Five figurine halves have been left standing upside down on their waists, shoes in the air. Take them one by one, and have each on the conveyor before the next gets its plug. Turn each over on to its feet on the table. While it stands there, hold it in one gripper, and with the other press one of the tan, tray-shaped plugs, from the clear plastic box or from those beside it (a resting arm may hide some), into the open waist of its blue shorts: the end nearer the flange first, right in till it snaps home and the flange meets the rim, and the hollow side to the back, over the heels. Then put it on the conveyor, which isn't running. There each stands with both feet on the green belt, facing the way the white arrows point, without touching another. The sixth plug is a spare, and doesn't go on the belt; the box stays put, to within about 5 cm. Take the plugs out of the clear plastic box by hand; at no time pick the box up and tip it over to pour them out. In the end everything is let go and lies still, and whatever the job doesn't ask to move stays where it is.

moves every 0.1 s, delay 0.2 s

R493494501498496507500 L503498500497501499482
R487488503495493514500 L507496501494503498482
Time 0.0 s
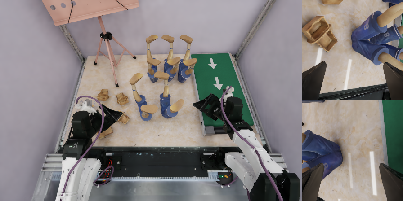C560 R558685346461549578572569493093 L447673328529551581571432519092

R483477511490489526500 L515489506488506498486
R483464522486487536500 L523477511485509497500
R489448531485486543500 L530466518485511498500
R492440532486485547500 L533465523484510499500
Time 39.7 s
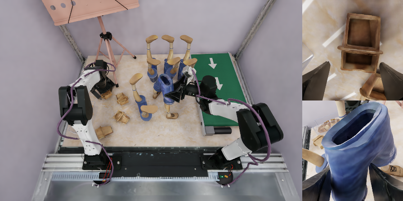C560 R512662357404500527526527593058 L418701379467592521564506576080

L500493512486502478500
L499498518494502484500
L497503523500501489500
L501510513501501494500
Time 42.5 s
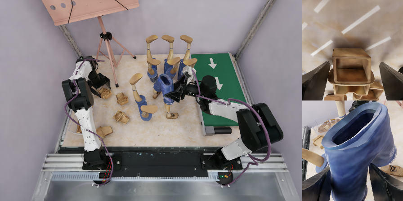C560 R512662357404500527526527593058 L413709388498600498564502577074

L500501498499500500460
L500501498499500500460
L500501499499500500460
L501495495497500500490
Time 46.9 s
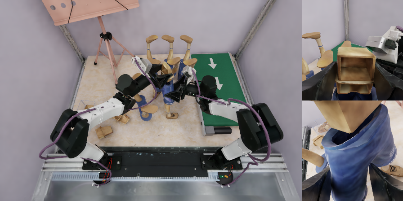C560 R512662357404500527526527593058 L512628365580470552554498416057

L499497499
hold
hold
hold
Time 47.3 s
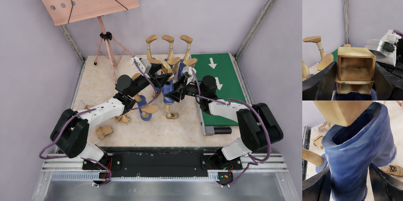C560 R512662357404500527526527593058 L512627365580467551554499416057

L499500499498500500490
L499500499497500499490
L498501498497500498490
L497502497496501497490
L497505497496501497490
L498503498497501497490
L498503498498500497490
L498504499499500497490
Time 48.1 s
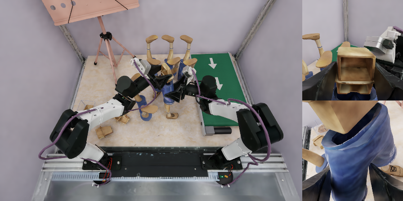C560 R512662357404500527526527593058 L512629364580469551553497415057

L499507499499500497490
L499508500499501497490
L500510501499502497490
L501514502499502497490
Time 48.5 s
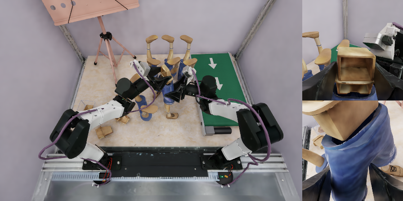C560 R512662357404500527526527593058 L511630363580468551553497415057

L503521504497503498490
L504527505495503500490
L504530506493503501490
L502532506493502502490
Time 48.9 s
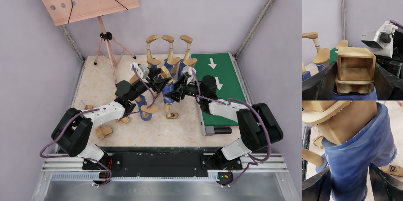C560 R512662357404500527526527593058 L512633363580466550552497415057

L502535505491502504490
L503539504490502505490
L505545503488503507490
L506548503486503508490
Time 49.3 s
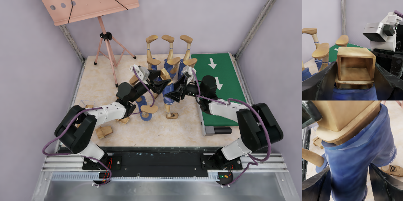C560 R512662357404500527526527593058 L511637363580466550552496415057

L506555503484503509490
L507562503482504511490
L507568503481504512490
L508574503479504514490
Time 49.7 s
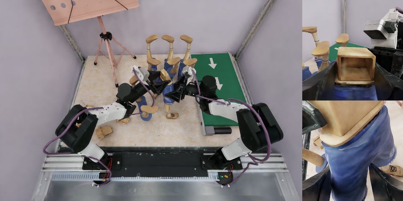C560 R511662357404500527526527593058 L511638363580466550552496415057

L508575503478504514490
L508574502479504515490
L507574503480504515490
L507574503480504515490
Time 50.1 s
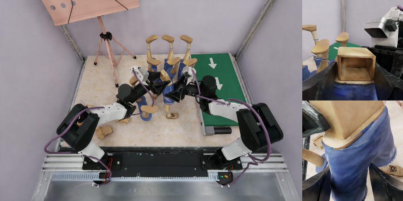C560 R511662357404500527526527593058 L511639364579466550552494415057

L507573502480504515490
L508572502480504516490
L508568502481504515490
L507563502483503514490
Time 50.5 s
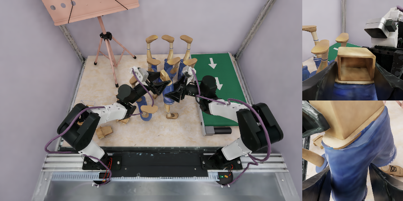C560 R511662357404500527526527593058 L511639364579465550551494414057

L506553503485503512490
L506544503487502510490
L505534504489502509490
L505524503492502507490
L504516504494501505490
L503507504496501504490
L503504504497501503490
L503502504497501503490
L503502504497501503490
L504502504497501503490
L503502504498501502490
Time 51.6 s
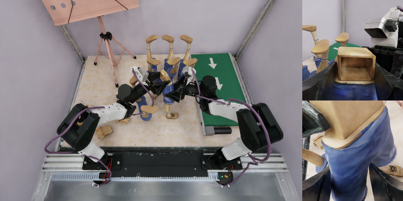C560 R511662357404500527526527593058 L511639364579465550551493414057

L504502503498501502490
L503502504
L503502504
L503502504
L503502503
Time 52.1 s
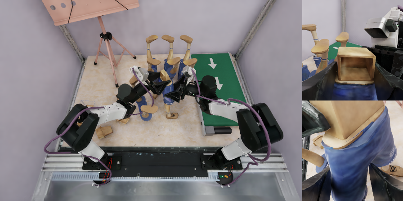C560 R511662357404500527526527593058 L511639364579466550551493415057

L502502501
L501502501
hold
hold
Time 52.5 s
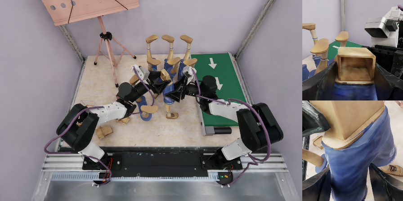C560 R512662358404500528526528592058 L512639364580468550551493414057

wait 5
L498500502500499500514
L497499504500498500513
L497499504500498500512
L498497502
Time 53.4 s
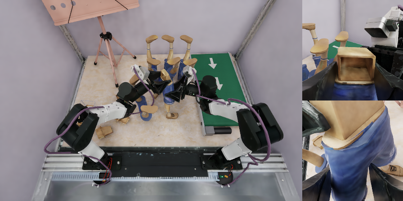C560 R512662358404500528526528592058 L512639364580468550551493414062

L493498498499500500500
L489498494498501501500
L477489487
L465480480500499499500
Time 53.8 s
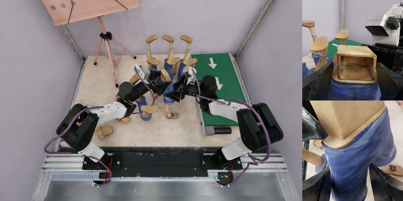C560 R512662358404500528526528592058 L512640365581470550550492414069

L463475478502498497500
L467477480503498496500
R502484503503501501490 L481490488
R505469507506503502490 L489505494497500500500
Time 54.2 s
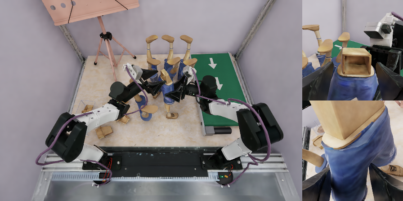C560 R512662358404500528526528592058 L504632360580468550551495414069

R508463506504504501490 L494512497495500500500
R509457503502505501490 L495511497496499500500
R518446499502509503490 L494508497497499499500
R525435494502511504490 L494507497497499499500
